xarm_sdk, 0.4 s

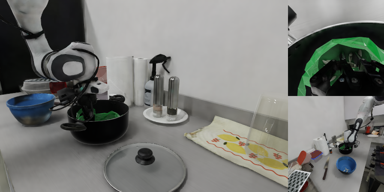R 552 32 20, 0 0 -100, 29 96 0, 27. Camera 239 -596 368, 68 68 -29, 71 -70 2
arm.set_servo_cartesian([552.0, 32.2, 19.8, -179.9, 0.0, 163.4])
arm.set_gripper_position(263)

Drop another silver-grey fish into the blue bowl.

arm.set_servo_cartesian([552.5, 32.3, 15.9, -179.9, 0.0, 163.3])
arm.set_gripper_position(1)
